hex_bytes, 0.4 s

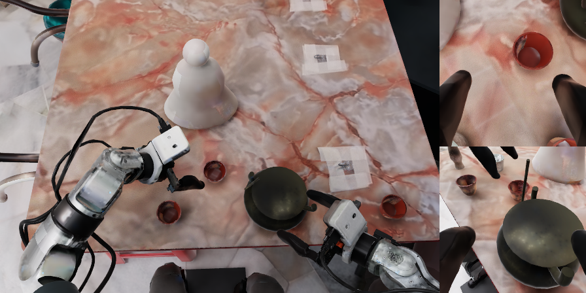R 137 596 140, -71 40 58, 63 -1 78, 75. L -63 653 253, 59 75 30, 47 -2 -88, 73. Camera 1059, 0 91 41, 100 0 0

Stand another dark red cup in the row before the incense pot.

7AA88276F7CA7E983B01485E85F8627B37F085300B
